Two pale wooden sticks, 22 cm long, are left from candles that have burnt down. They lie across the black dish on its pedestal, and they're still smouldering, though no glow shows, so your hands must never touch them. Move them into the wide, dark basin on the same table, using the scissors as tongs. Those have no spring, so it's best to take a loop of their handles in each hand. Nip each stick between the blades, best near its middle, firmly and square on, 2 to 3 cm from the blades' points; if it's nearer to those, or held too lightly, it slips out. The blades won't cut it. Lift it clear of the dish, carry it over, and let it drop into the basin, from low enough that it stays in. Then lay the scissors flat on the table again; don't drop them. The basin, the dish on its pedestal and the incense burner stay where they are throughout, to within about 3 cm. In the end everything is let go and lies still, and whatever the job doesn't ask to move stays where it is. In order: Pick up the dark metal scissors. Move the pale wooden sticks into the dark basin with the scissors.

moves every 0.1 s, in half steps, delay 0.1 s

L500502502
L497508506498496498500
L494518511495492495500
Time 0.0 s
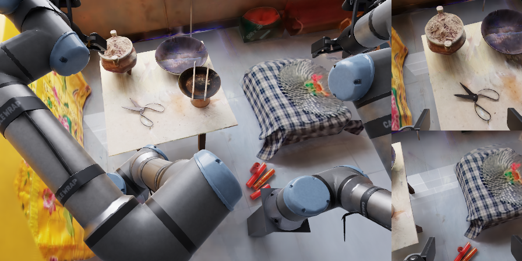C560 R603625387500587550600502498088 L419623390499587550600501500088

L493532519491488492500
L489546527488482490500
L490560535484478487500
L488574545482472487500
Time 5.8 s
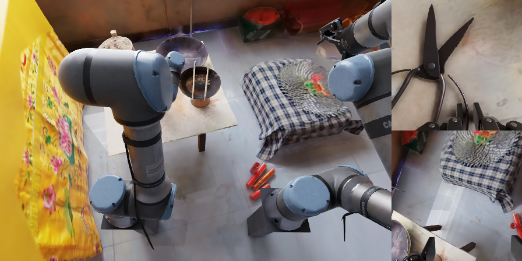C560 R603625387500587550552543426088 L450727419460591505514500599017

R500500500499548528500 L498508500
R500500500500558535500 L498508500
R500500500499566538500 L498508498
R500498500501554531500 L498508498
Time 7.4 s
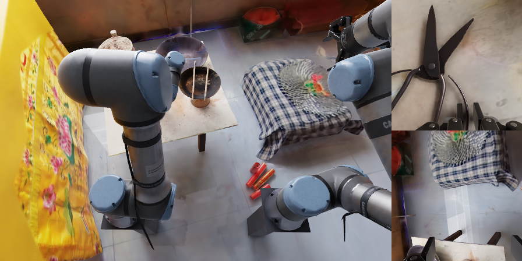C560 R603625387500587550512550414088 L450726418460591506514500599008

L498498500500500500493
L498498500500500500493
L500498500500500500493
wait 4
R500500500500522512500 L500494500
R500500500499546526500 L500484500
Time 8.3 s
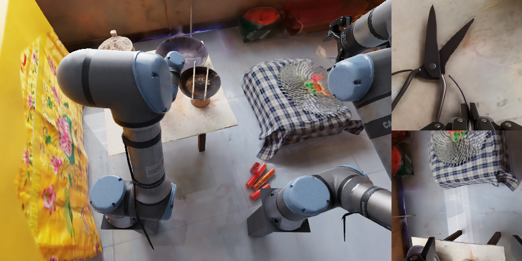C560 R603625387500587550511550414088 L450726418460591506514500599008

R500500500500558533500 L500476502500490500493
R500500500500560535500 L500472502500482500493
R500500500500556533500 L500470502502474500493
R500500500499550528500 L500472502502472500493
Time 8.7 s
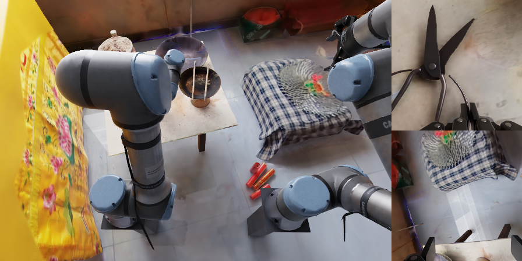C560 R603625387500587550485549414088 L450723418459591504510500600008

R500500500499546526500 L500474502502472500493
R500500500500540524500 L500476500500472500493
R500500500500536522500 L500478500500474500493
R500500500500534520500 L500478500500476500493
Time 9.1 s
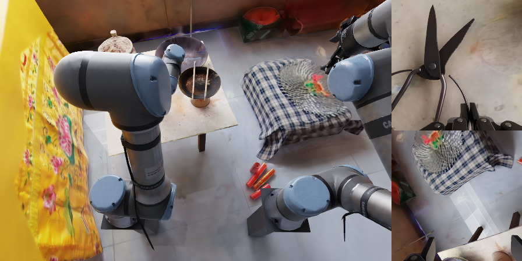C560 R603625387500587550464546419088 L450721418459591499498500600008

R500498500501530518500 L500480502500478500493
R500500500499528516500 L500482502502480500493
R500500500500524512500 L500486502502484500493
R500500500500520512500 L502486502502486500493
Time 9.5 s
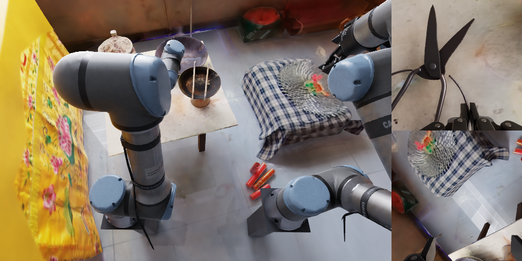C560 R602625387499587550452544424088 L450719418459591496490500600008

R500500500500518510500 L502488502500488500493
R500500500500518510500 L502488502500488500493
R500500500501516508500 L500490502500488498493
R500500500501516508500 L500490502500488498493
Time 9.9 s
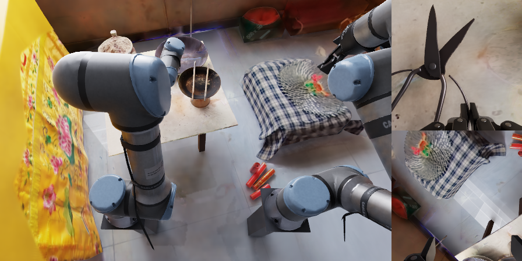C560 R602625387500587550443541428088 L450717418459591493484500599008

R500500500501514508500 L500490502500490498493
R500500500501514508500 L500490502500490500493
R500500500501514508500 L502490502500490500493
R500500500499514508500 L502490502502490500493
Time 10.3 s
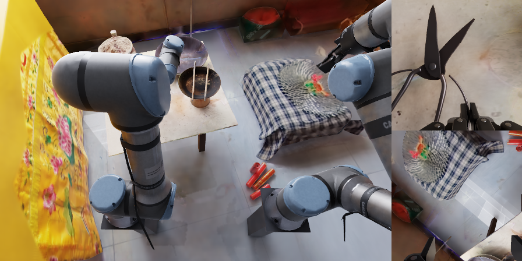C560 R602625387500586550438539432088 L450716418460591492480500598008

R500500500499514508500 L502490500502490500493
R500500500499514508500 L500492500502490500493
R500500500501514508500 L500492500500490500493
R500500500501514508500 L500492502500490500493
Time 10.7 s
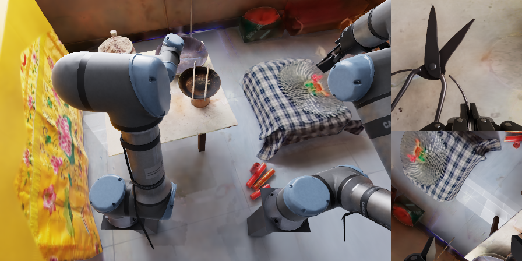C560 R602625387500587550433537436088 L450715418460591490476500597008

R500500500501510506500 L500494502500492500493
R500500500499508504500 L500496502
hold
hold
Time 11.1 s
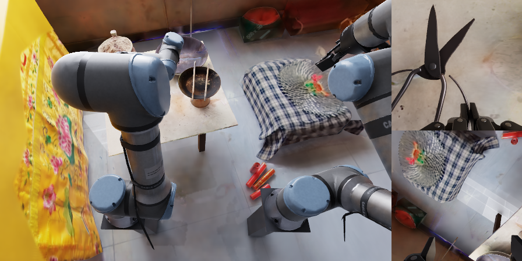C560 R602625387500587550430535439088 L450714418461591489473500596008

hold
hold
hold
hold
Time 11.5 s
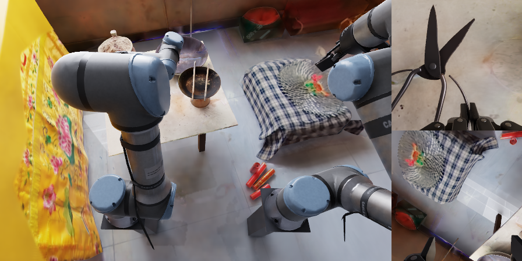C560 R602625387500587550429535439088 L450714418461591489473500596008

hold
L502498498502496498493
L503490496506486491493
L506478491511470482493
L511460484519450471493
L518442479525430460493
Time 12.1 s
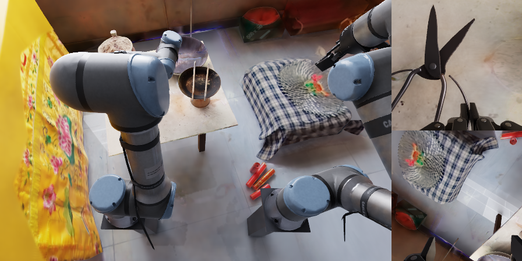C560 R602625387500587550429535439088 L450713418466593489465498594008

L527422476530412448493
L536400478533396439493
L544380479533384429493
L551358485532376422493
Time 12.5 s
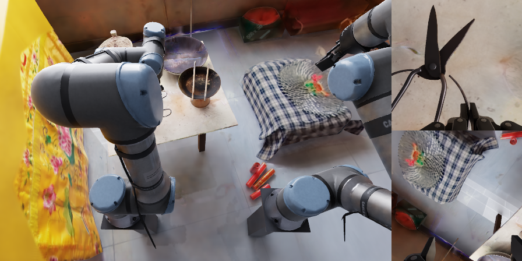C560 R602625387500587550429535439088 L454703415491599493432499574008

L555338489529374416493
L558322492526374411493
L556310496522378409493
L553306497518388410493
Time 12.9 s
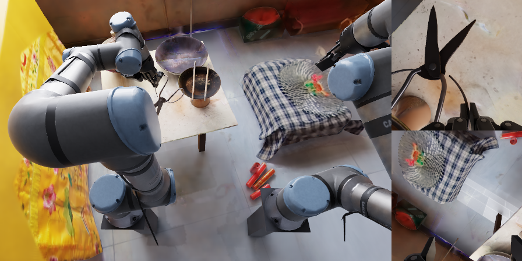C560 R602625387500587550429535439088 L460684414526596511407521530008

L547308496516398411493
L541318495512412419493
L534338494509428426493
L526364492507444440493
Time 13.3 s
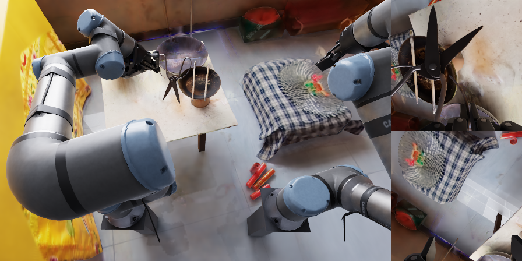C560 R602625387500587550429535439088 L466661414549581533416553495008

L518400493506460454493
L511436494503476470493
L507462495503486484493
L505482497501492492493
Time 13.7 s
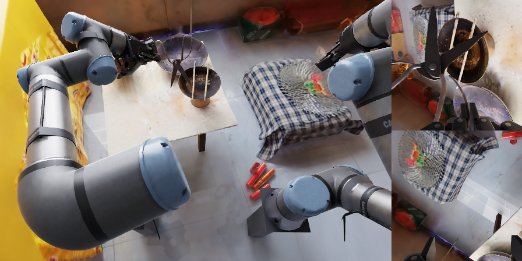C560 R602625387500587550429535439088 L468650413557570543428568483008

L503492496
L502496498
hold
hold
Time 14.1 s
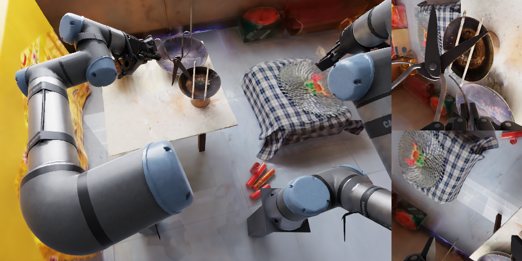C560 R602625387500587550429535439088 L468649413557570544430569482008

hold
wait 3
R493500505502500502500
R470498519500502510500
R434498537498506520500
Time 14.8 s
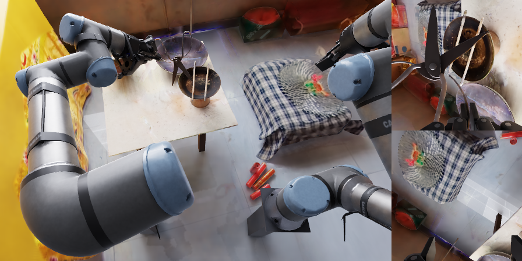C560 R602625387500587550429535439088 L468649413557569544430569482008

R392496560496510534500
R346494578492514545500
R303492591488518557500
R264494594480522566500
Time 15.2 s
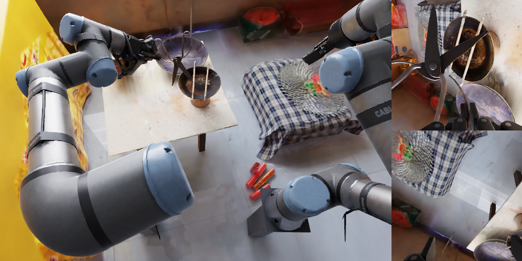C560 R588625394489587548422522442088 L468649413557569544430569482008

R308496573483518552500
R287498568478518555500
R266500560472520556500
R237504552465520561500
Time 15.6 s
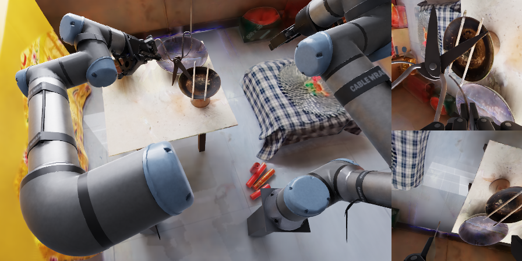C560 R566625403474586543415501447088 L468649413557570544430569482008

R286504539469516549500
R278506527465516549500
R278508515461516546500
R273510506458514543500
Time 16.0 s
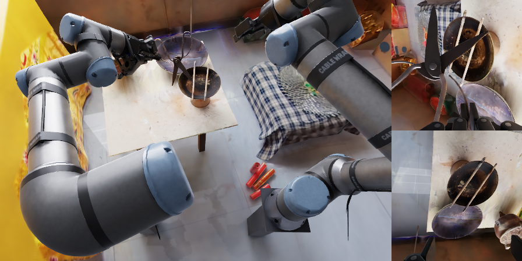C560 R538626408458584534414475456088 L468649413557570544430569482008

R281512497456514539500
R310512493461512534500
R357510491469508525500
R406506493481506517500
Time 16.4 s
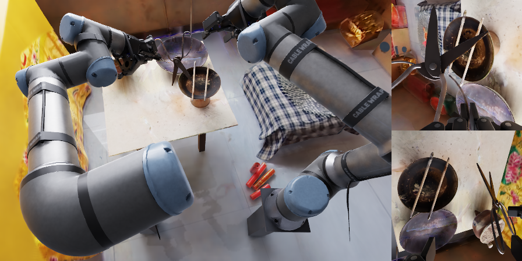C560 R510628408444580522418452469088 L468649413557570544430569482008

R444502496488502508500
R470500499495500505500
R484498499
R492498501
